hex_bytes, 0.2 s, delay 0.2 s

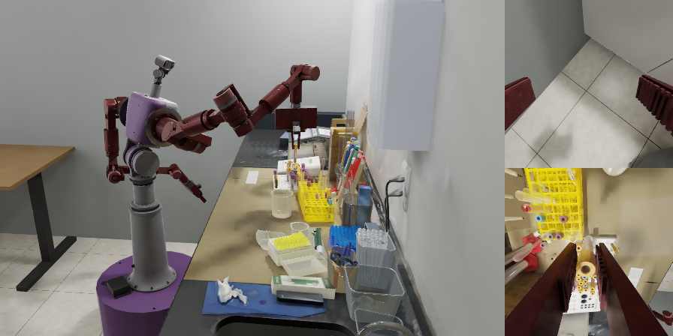R 175 529 1715, 3 100 1, -100 3 1, 15. L -333 1160 2617, 47 81 33, 55 2 -84, 92. Base. Head -42 33. Camera 762, 0 34 94, 100 0 0

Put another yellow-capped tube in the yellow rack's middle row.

AEB6AE90B7FA7FF7E8E82800800800800800800000800800800800800
